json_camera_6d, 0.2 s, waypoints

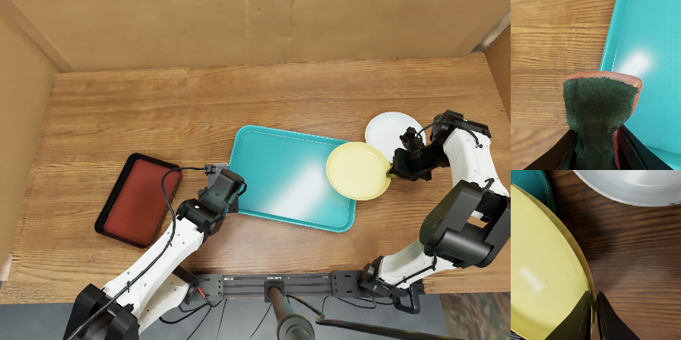R 387 13 831, -27 33 90, 94 29 18, 3. L -96 66 830, -1 -18 98, 100 -4 1, 30. Camera 891, -4 -33 -94
{"right": {"position": [0.387, 0.013, 0.831], "rotation": [0.201, -0.899, 0.389, 0.941, 0.288, 0.180], "gripper": 0.003}, "left": {"position": [-0.096, 0.066, 0.830], "rotation": [-0.034, -0.982, -0.185, 0.999, -0.036, 0.006], "gripper": 0.030}}

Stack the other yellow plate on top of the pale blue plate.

{"right": {"position": [0.407, -0.007, 0.837], "rotation": [0.332, -0.871, 0.361, 0.900, 0.407, 0.155], "gripper": 0.000}, "left": {"position": [-0.130, 0.068, 0.832], "rotation": [-0.029, -0.983, -0.182, 1.000, -0.029, -0.005], "gripper": 0.027}}
